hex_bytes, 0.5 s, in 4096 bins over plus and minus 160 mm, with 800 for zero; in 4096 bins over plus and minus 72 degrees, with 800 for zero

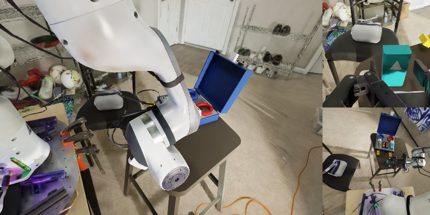R -81 461 464, -36 36 86, 92 0 38, 60. Camera 441, 2 64 77, 100 -3 0

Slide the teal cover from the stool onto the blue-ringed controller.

7F57FE7DE7F980D7F97FE
